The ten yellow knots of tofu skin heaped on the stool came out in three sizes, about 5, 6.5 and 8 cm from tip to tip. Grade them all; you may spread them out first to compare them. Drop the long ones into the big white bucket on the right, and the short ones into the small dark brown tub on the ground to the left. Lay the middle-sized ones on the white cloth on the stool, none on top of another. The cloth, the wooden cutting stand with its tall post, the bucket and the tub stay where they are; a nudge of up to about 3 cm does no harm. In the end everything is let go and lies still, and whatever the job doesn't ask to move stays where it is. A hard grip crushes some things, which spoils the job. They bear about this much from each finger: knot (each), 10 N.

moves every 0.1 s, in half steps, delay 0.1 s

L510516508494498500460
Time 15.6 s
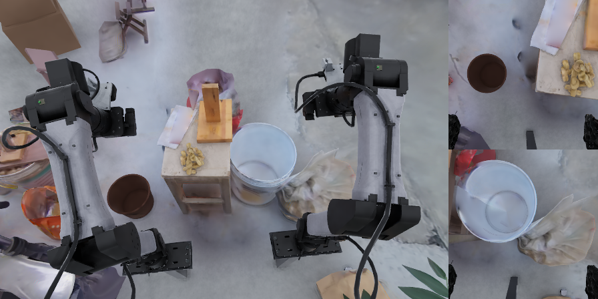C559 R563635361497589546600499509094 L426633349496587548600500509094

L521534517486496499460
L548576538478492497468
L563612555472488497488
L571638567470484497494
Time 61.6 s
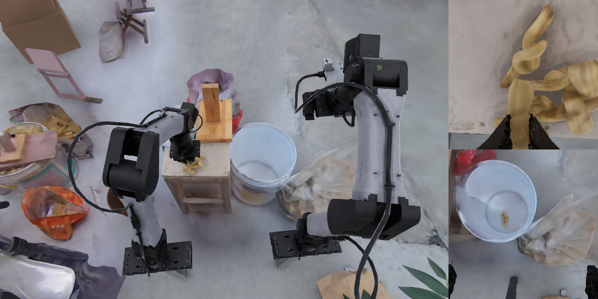C559 R563635361497589546600499509094 L463702362499600499600501501014

L587396518
L595436510494498500500
L586478502488494503500
L554502492484490503500
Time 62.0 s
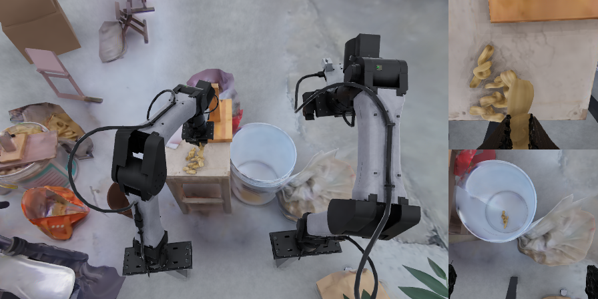C559 R563635361497589546600499509094 L478687369501600505600499497014

L534502492488490503500
L516490491492490500500
L510486494496492500500
L506488492496494500500
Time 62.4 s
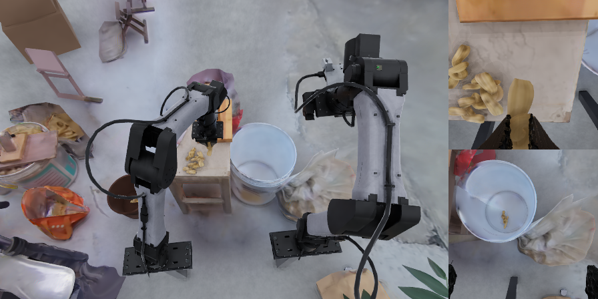C559 R563635361497589546600499509094 L483689370499600501600501499014

L506490490496494500500
L504490492496496500500
L504490492
L504492494
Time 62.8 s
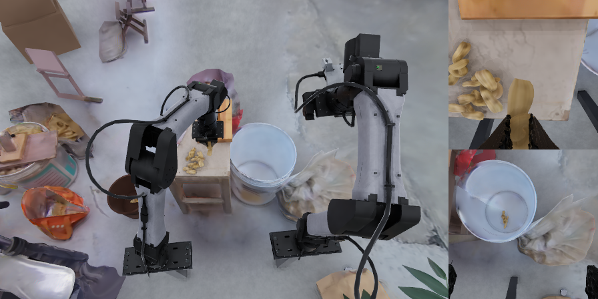C559 R563635361497589546600499509094 L483688369499600500600501500014

L504496494
L502498496
hold
hold
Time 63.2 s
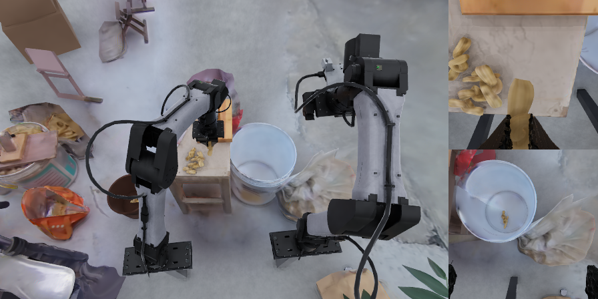C559 R563635361497589546600499509094 L484687369498600499600502501014

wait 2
L522502505506500494500
L541502510512500489500
L591508522521500483500
L634514534529500477500
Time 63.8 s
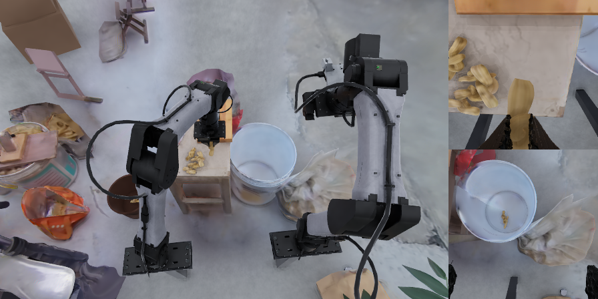C559 R563635361497589546600499509094 L486687369499600501600501501014

L662530549533498470500
L675542562535496468500
L668558580536494466500
L662564591538494464500
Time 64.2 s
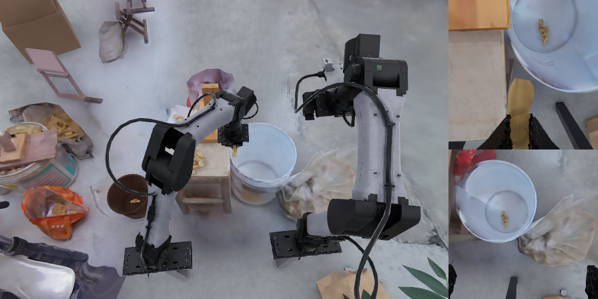C559 R563635361497589546600499509094 L509694371508599511600493498014

L630566592536494466500
L606566591533494470500
L572544579527494475500
L551522568523496479500
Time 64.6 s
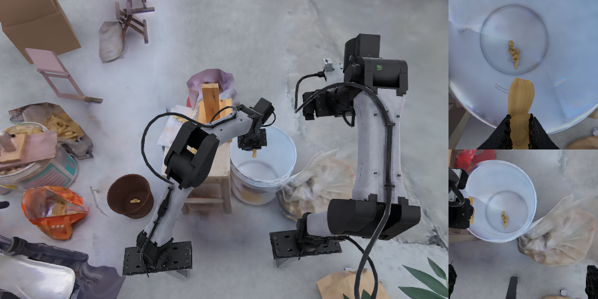C559 R563635361497589546600499509094 L526709379517596521599483498014

L534498550519498483529
L528484543517498485529
L522482535514498489516
L517486529512498491500
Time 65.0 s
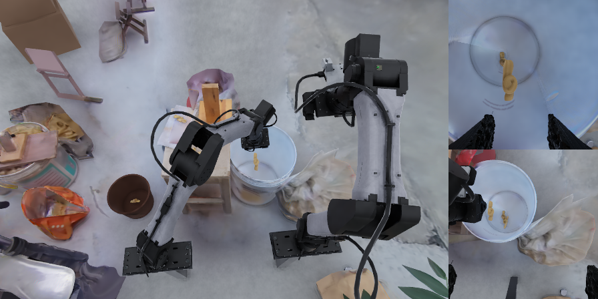C559 R563635361497589546600499509094 L529712383521595525598479498042

L513490525510500492500
L511494522510500494500
L509496518508500494500
L509498512506500496500
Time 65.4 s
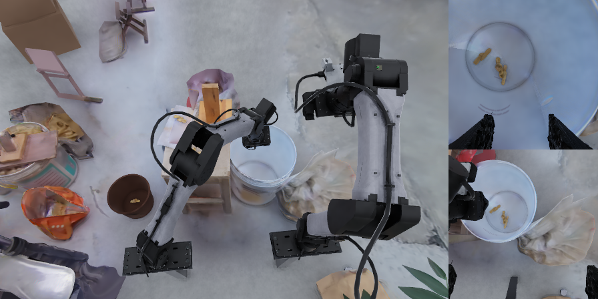C559 R563635361497589546600499509094 L531711385523593528597477497043

L504500506
hold
L498504498
L496504496
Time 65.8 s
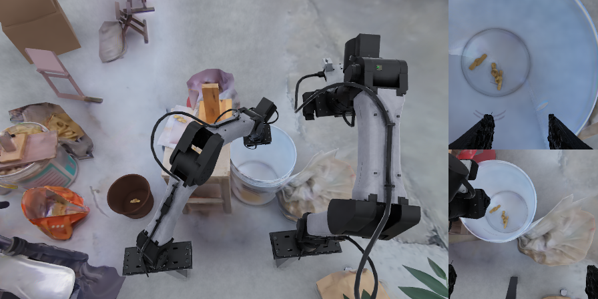C559 R563635361497589546600499509094 L532710387525592530597475497043

L496506496
L496506496
L496506494
L496506494
L496504496
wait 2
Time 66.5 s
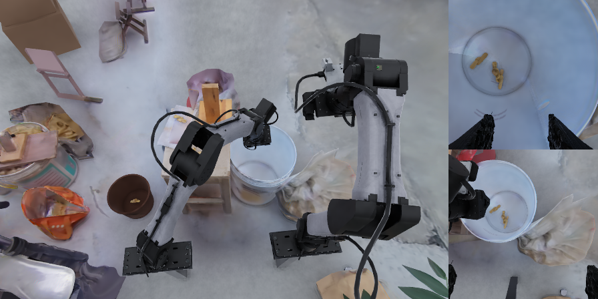C559 R563635361497589546600499509094 L532711386524592530597475497043

hold
L494482492
L487466485
L458428466496498504500
L438380453494494504500
L405342446492490506500
L383332445490486506500
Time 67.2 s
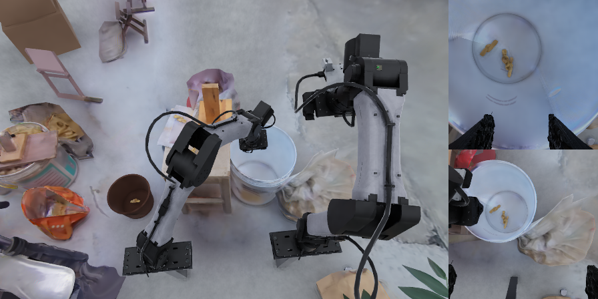C559 R563635361497589546600499509094 L526708380520595525598480499043

L353364439485484513500
L336404425475482519500
L328444420469484521500
L328462422467486522500
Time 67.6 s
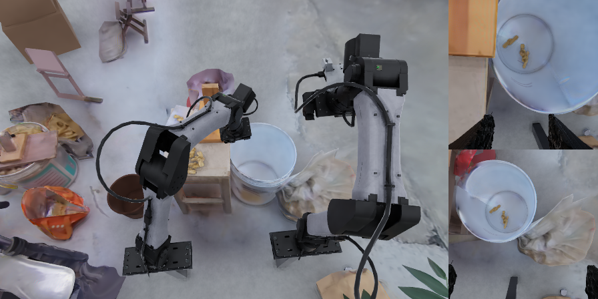C559 R563635361497589546600499509094 L506688375514596522598483510043

L343482433469490517500
L359494446471492515500
L396508461475494513500
L425516469476496511500
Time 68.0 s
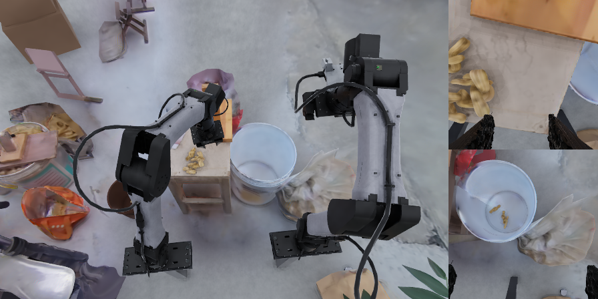C559 R563635361497589546600499509094 L482689370503600509597495522043

L455514476482500507500
L469518477482502507500
L479516477484502505500
L483508477486502505500
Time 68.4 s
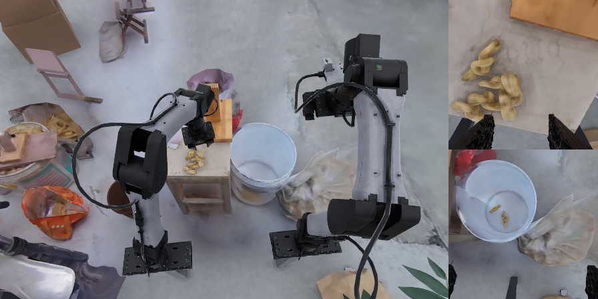C559 R563635361497589546600499509094 L476692369501600504597498525043

L487500477490504504500
L487498477490504504500
L489498476490504504500
L489496476490502502500
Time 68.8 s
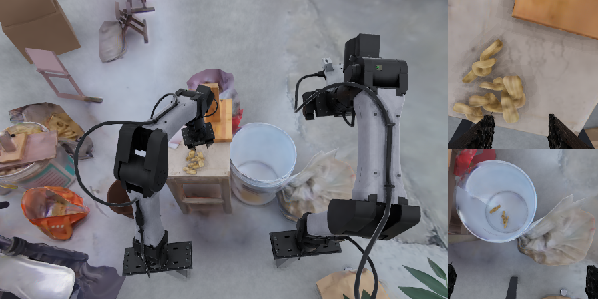C559 R563635361497589546600499509094 L475693369501600503597499524043

L491496480490502502500
L491496484494502502500
L496496492
L498496498
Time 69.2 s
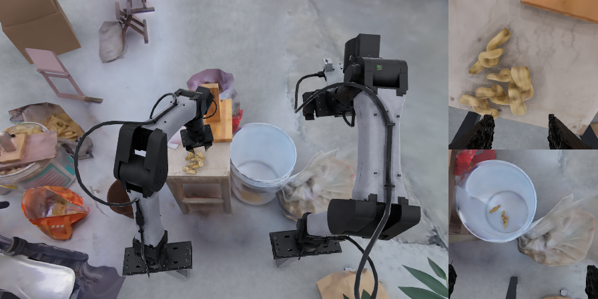C559 R563635361497589546600499509094 L474693367499600499597501523043

hold
hold
L500496502
L500496502
L500496502
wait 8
L502498502
L502498504
L502510498
L502524494
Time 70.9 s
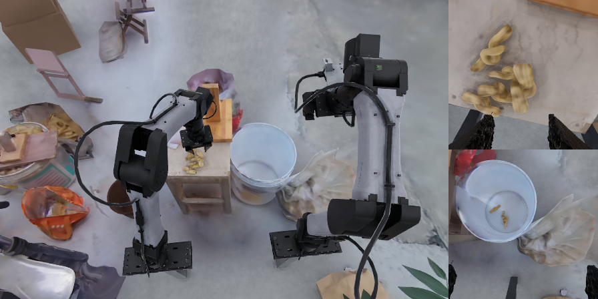C559 R563635361497589546600499509094 L474693366499600498597502523043

L504538496
L506542504
L509540512506500498500
L509534514506500498500
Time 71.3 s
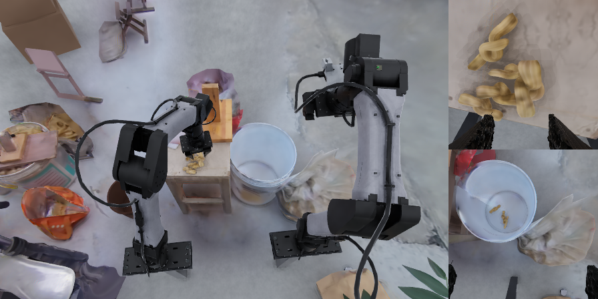C559 R563635361497589546600499509094 L473698363498600496597502523043

L509532514
L509532512
L506534510
L506534508
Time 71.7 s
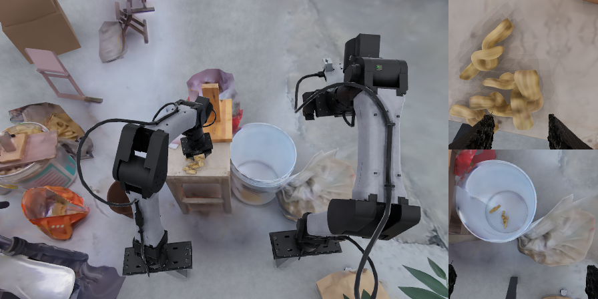C559 R563635361497589546600499509094 L473701364499600499597501523043

L506534506
L506534506
L504536504
L504534504
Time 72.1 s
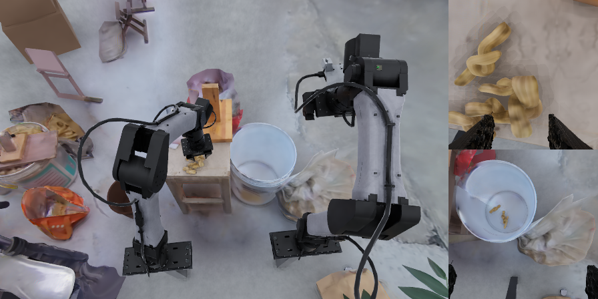C559 R563635361497589546600499509094 L473702364500600500597500523043

L504532502
L504530500
L504530500
L504530500494500502500
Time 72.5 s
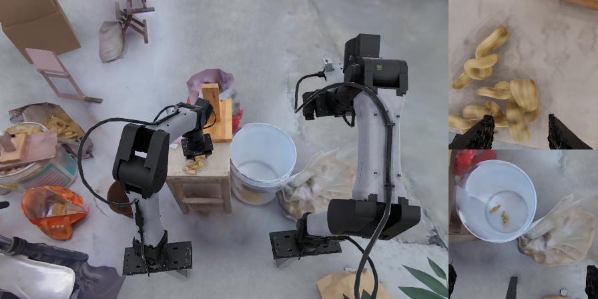C559 R563635361497589546600499509094 L473703365500600501597500523043

L504528500494500502500
L504524500
L502514502
L502504504
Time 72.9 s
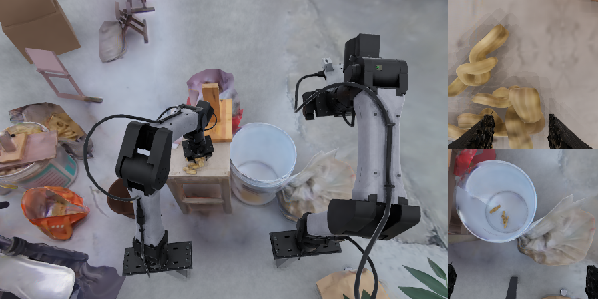C559 R563635361497589546600499509094 L473706364499600498597501523043

hold
hold
hold
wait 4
L500496502500500500471
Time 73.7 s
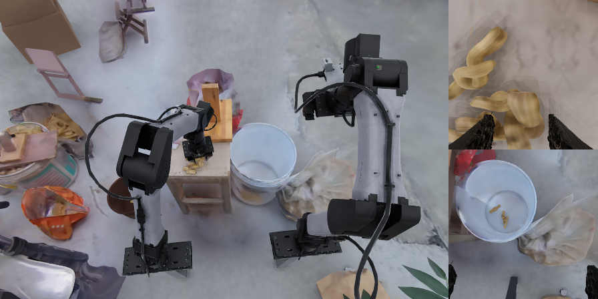C559 R563635361497589546600499509094 L473707365499600498597501523043

L500496502500500500471
L500496502500500500485
hold
hold
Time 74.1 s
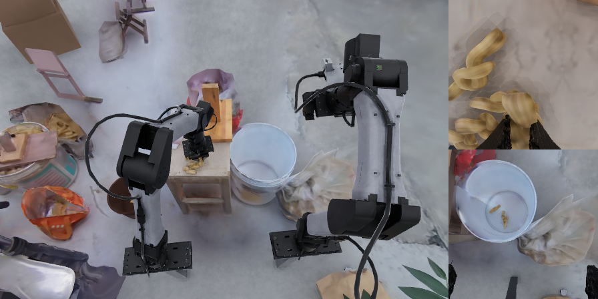C559 R563635361497589546600499509094 L474707365499600499597501523015

hold
L500484496
L500468496
L494432500
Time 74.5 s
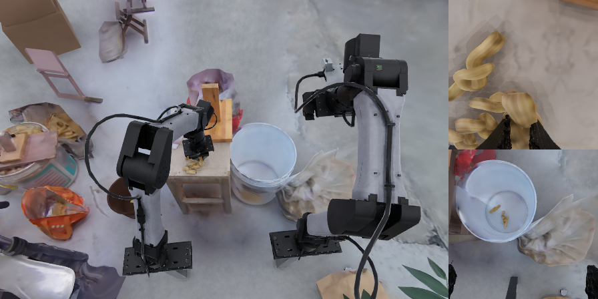C559 R563635361497589546600499509094 L474706366499600499597501523015

L490402504
L473396525498484500500
L456404540498470500500
L434436555494448500500
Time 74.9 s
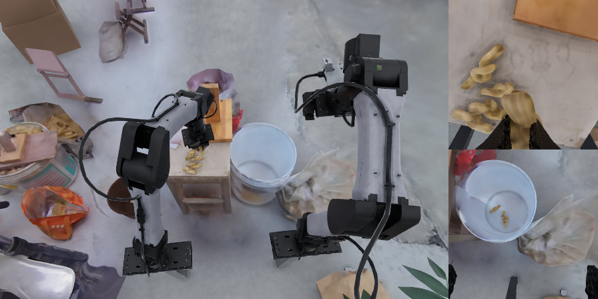C559 R563635361497589546600499509094 L474693372500600502597499526015

L427476559488432501500
L434506549484422501500
L446514541484416499500
L465506522488422499500
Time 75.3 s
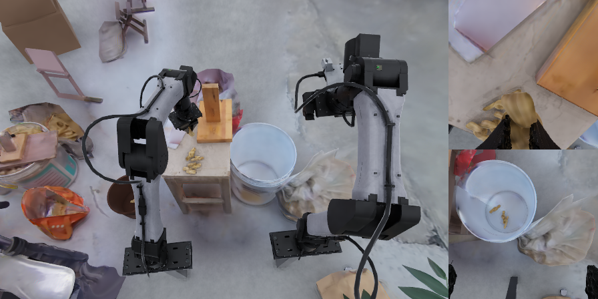C559 R563635361497589546600499509094 L463687386500600503583498556015

L476500511492428498500
L488498495492450498500
L494500490492470498500
L495502488492484498500
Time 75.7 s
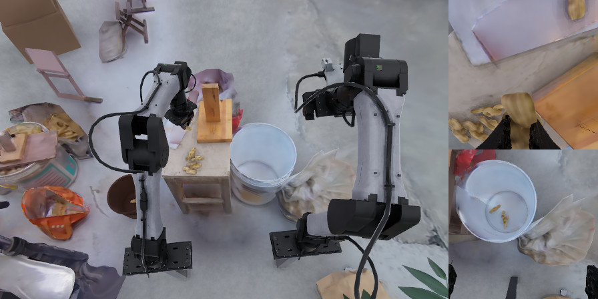C559 R563635361497589546600499509094 L460687390500600501562499578015

L495504488494490500500
L494504490494494500500
L496504490494496500500
L496504492
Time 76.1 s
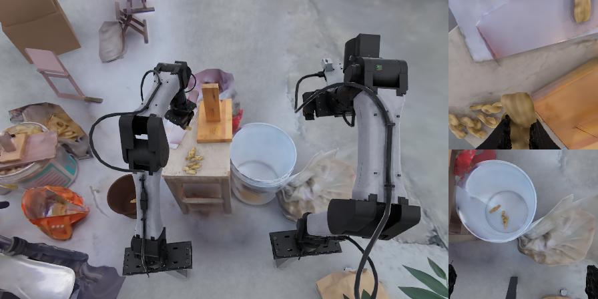C559 R563635361497589546600499509094 L460687389499600500558500581015

L496504494
hold
hold
hold
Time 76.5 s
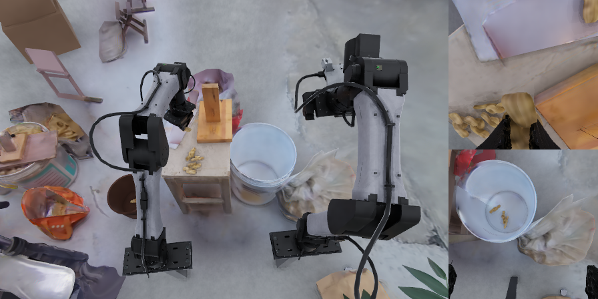C559 R563635361497589546600499509094 L459688388499600498557502582015

hold
L486500507508502500500
L471500515514502499500
L444514547522500499500
L424514580534502498500
L441530603542506498500
L467560608540508498500
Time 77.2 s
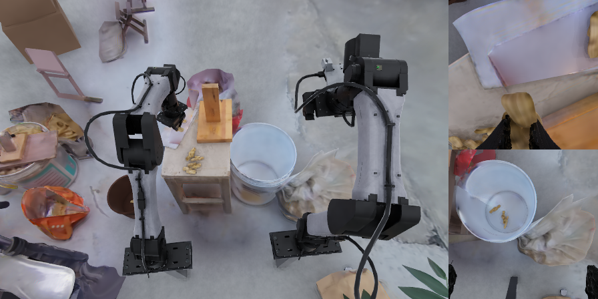C559 R563635361497589546600499509094 L450691393500600504554497584015

L498580586528510501500
L513590569520512501500
L514568547516510501500
L516542535514510501500
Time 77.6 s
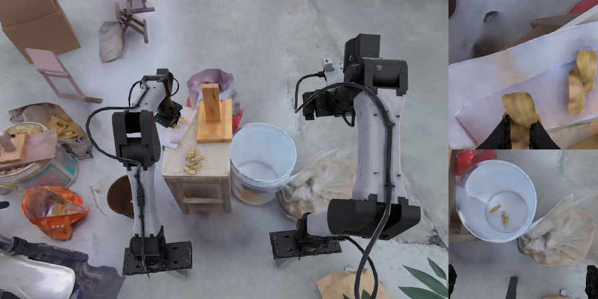C559 R563635361497589546600499509094 L445703402500599512554490584015

L515518529514508501500
L515510523512508499500
L515510515508508500514
L515510511506508500514
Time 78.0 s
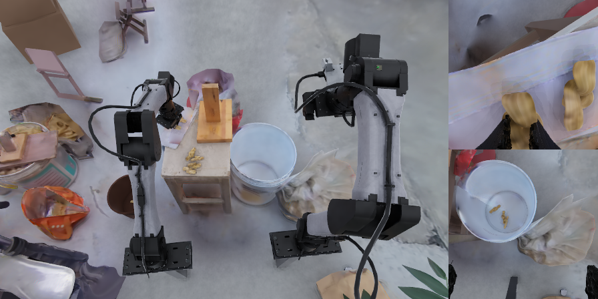C559 R563635361497589546600499509094 L445705405500599516554487583018

L513508511506508502508
L513508511506508502500
L510508510506506502500
L508504508504504500500
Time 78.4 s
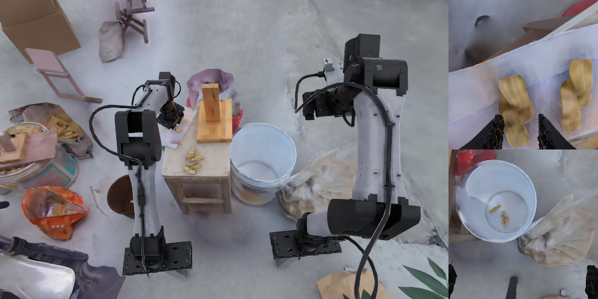C559 R563635361497589546600499509094 L446706405500599517556486582028

L502502506
L500498504
hold
hold
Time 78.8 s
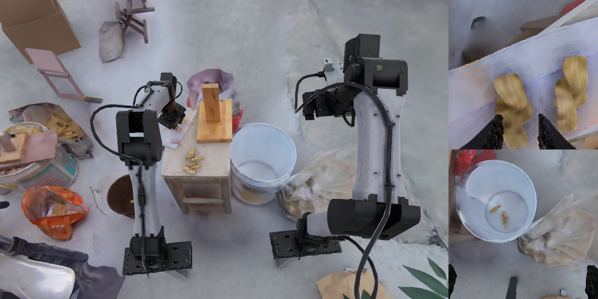C559 R563635361497589546600499509094 L447707406500598518557485581028

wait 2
L498488498
L498476498
L498444498
L498412500
L503370480498490500515
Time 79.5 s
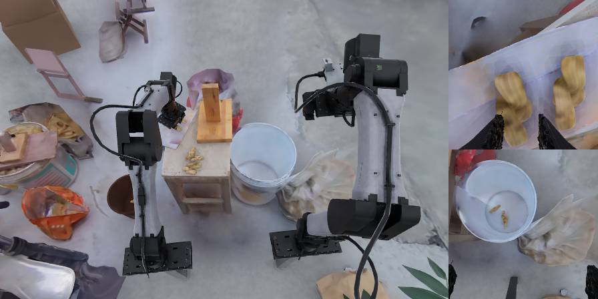C559 R563635361497589546600499509094 L447704407500598519557484581028

L506348454494480500515
L525370391486466501508
L543384346486456499500
L560424321486446499500
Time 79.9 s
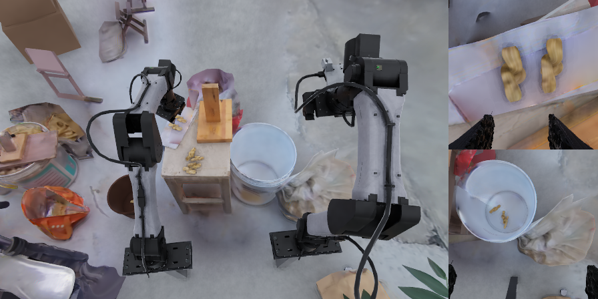C559 R563635361497589546600499509094 L450691401500599515551487585043

L566460329488438501500
L566504367488432501500
L564530401490428500500
L552536448494428500500
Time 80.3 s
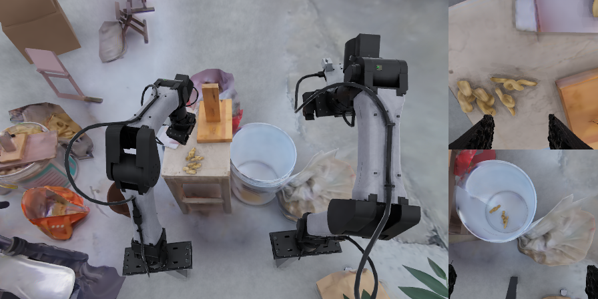C559 R563635361497589546600499509094 L463688374499600503530497595043

L541532474498430498500
L526516497502436498500
L516516499498442496500
L508512498496460496500
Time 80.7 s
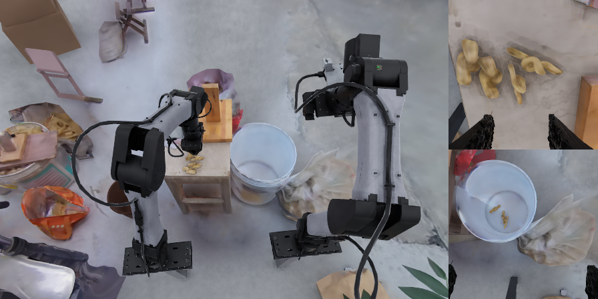C559 R563635361497589546600499509094 L470694369499600501499499600043

L504510494494474498500
L502502492494484498500
L502500492496488500500
L502498492496492500500
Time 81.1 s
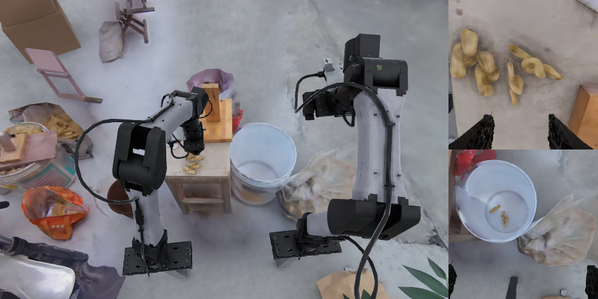C559 R563635361497589546600499509094 L471695370499600501491499600043

L500500492496494500500
L500498492496496500500
L500498492
L500498492
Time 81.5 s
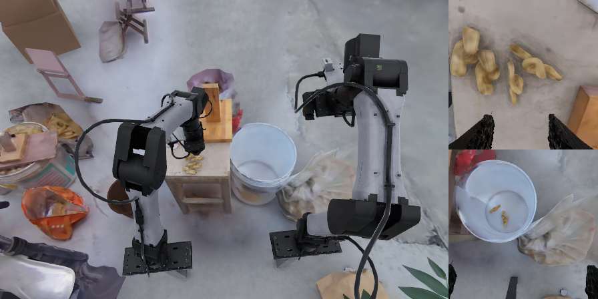C559 R563635361497589546600499509094 L471695370499600501488499599043

L500498492
L500498492
L500498496
hold
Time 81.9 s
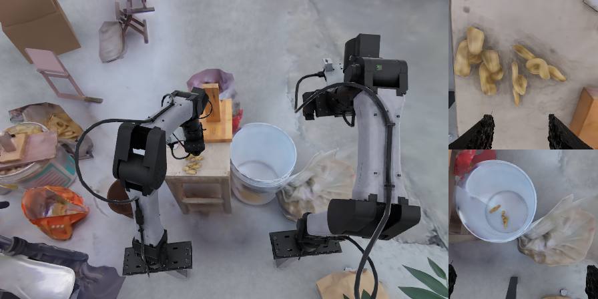C559 R563635361497589546600499509094 L471695369499600499487501599043

hold
hold
hold
hold
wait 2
